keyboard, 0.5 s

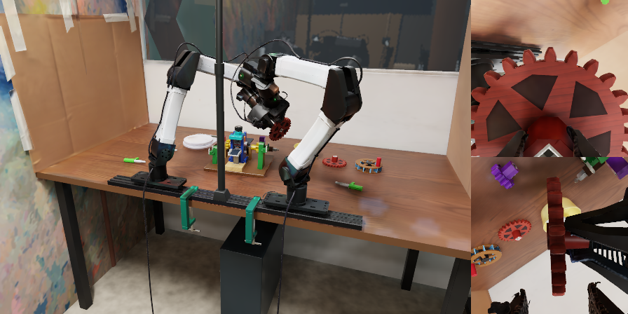R 146 306 1182, 31 72 62, -58 -38 72, 31. L 152 358 1244, 59 57 -57, 81 -37 46, 24. Camera 575, 0 36 93, 100 0 0

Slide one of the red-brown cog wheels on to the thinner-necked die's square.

R> d4 f7 w10 l1 x1 L> x24
